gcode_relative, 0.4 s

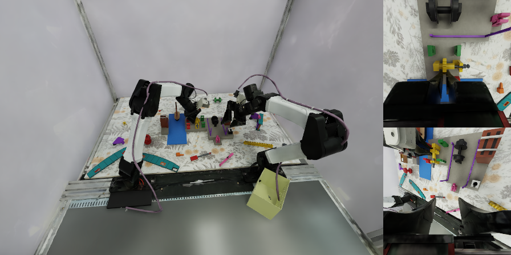R 233 -166 148, 48 52 -71, 16 -85 -51, 61. L 370 -5 55, -1 -55 -83, -100 2 0, 9. Camera -381 67 707, 73 -6 -69, -8 -100 0

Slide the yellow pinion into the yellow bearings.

T1 G91 G1 X0.0 Y0.0 Z0.0 A0.0 B0.0 C0.0 S60.4
T2 G91 G1 X-0.2 Y2.4 Z0.7 A0.1 B-0.4 C-0.1 S21.7
